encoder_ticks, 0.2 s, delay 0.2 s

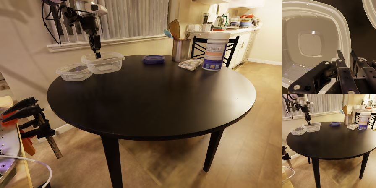R joints 12 11 3 -129 -17 133 41, 502 88 127, -5 -23 -97, 22 95 -24, 15. Camera 198 -506 248, 62 62 -47, 70 -72 -2
2182,2170,2078,577,1849,3561,2512,15

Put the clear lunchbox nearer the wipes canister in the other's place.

2187,2198,2094,607,1806,3592,2375,0
